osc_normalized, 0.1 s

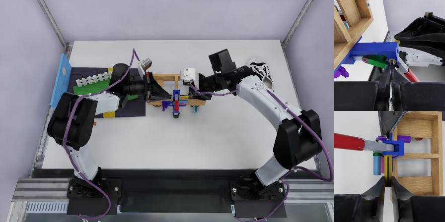R 316 -57 177, 13 76 -63, 98 -2 17, 11. L 324 30 167, 15 -98 -15, -14 -17 97, 0. Camera -181 12 955, 48 2 -88, 1 -100 -2

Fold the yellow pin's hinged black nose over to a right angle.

[0.000, 0.000, 0.000, 0.000, 0.000, 0.000, 1.00, -0.001, -0.001, -0.002, 0.000, 0.000, 0.000, 1.00]
